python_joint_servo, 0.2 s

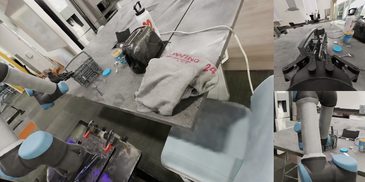R joints -133 -59 120 -206 -133 34, 444 429 164, 91 -2 -42, -9 -99 -14, 28. Camera 134 -720 501, 39 70 -60, 47 -71 -52
arm.servo_j([-2.319, -1.022, 2.090, -3.598, -2.318, 0.601])
arm.gripper.move(0.028)

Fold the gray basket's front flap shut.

arm.servo_j([-2.317, -0.992, 2.077, -3.635, -2.277, 0.433])
